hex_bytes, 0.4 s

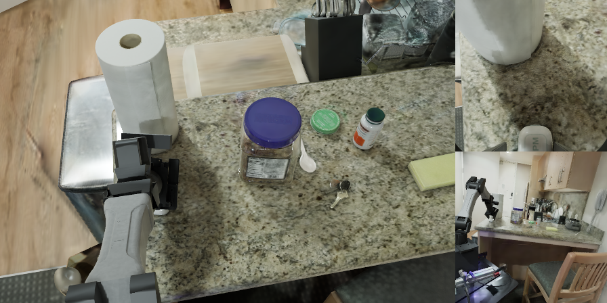R -149 791 411, 3 78 62, 100 0 -6, 60. Camera 817, 0 83 56, 100 -1 0

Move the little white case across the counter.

7FD7EC80180A8018065A8
